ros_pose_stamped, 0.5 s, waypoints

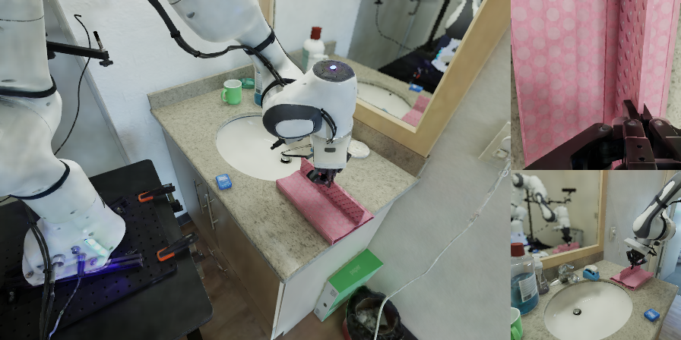R 591 -188 74, 24 2 -97, 97 4 24, 4. Camera 171 -507 597, 36 62 -70, 86 -50 0
pose: {position: {x: 0.5906, y: -0.1877, z: 0.0742}, orientation: {x: 0.686, y: 0.718, z: 0.091, w: 0.080}}
gripper: {position: 0.0045}

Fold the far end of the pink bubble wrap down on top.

pose: {position: {x: 0.5721, y: -0.1793, z: 0.0642}, orientation: {x: 0.675, y: 0.725, z: 0.102, w: 0.093}}
gripper: {position: 0.0003}
